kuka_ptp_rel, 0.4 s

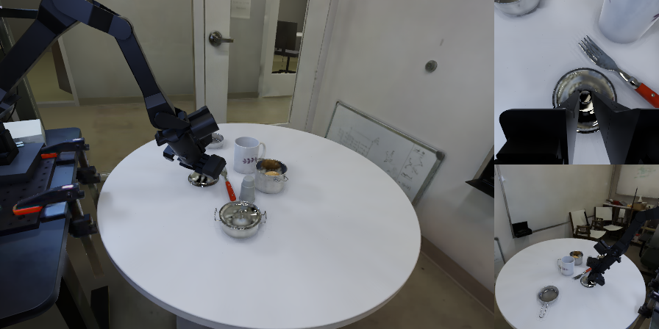R joints -4 137 65 7 -22 -37, 447 36 30, 42 35 -84, 63 -78 -1, 13. Camera 313 -634 465, 33 79 -51, 94 -34 7

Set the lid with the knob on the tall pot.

PTP_REL {A1 -4.00, A2 -7.98, A3 2.37, A4 -7.93, A5 2.87, A6 6.86}
GRIP(5.4)
